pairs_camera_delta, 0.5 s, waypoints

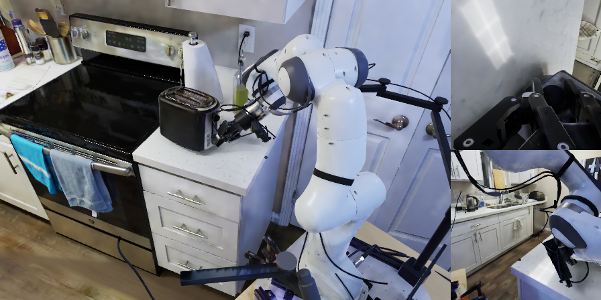R -34 -30 1334, -78 61 15, -40 -29 -87, 29. Camera 863, 1 -78 -63

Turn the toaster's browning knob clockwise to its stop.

position x=-1 y=+1 z=+0 rotation rx=+0.1 ry=-1.0 rz=-0.1 grip=-29
